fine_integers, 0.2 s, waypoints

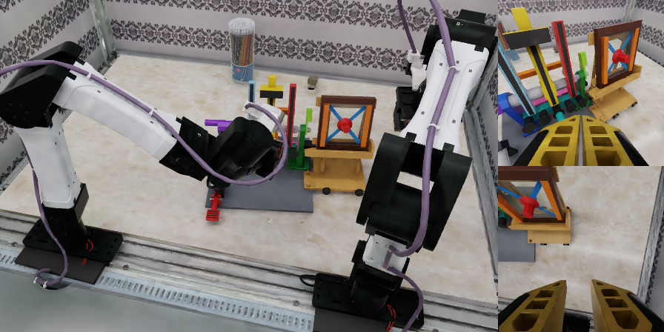R 234 -335 248, 41 7 -91, 17 -98 0, 22. L 210 -79 179, 88 -34 -35, -36 -93 0, 0. Camera -433 -181 755, 69 17 -70, 23 -97 -1
23426,-33478,24806,-30238,-2670,-6568,2175,21043,-7923,17921,23801,-4441,16600,0

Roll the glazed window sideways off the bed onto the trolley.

done
